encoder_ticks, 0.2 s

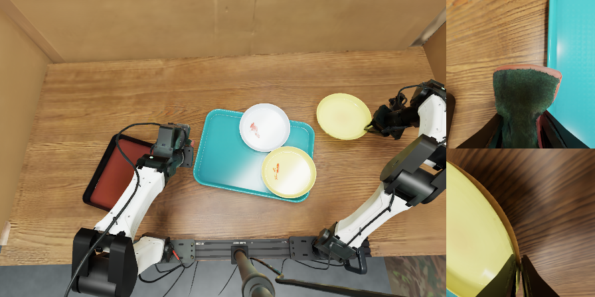R joints -35 126 105 -72 -20 3, 376 -443 81, 17 29 -94, -57 -75 -33, 3. L joints -12 80 44 -26 -2 -3, 315 186 86, 47 -8 -88, -17 -99 0, 31. Camera 35 26 891, 33 3 -94, -2 -100 -4
1652,3480,3244,1227,1820,2082,3,1910,2953,2545,1754,2027,2010,31

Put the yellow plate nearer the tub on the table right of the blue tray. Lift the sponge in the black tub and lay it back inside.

1626,3528,3249,1270,1813,2053,0,1910,2953,2545,1754,2027,2010,28
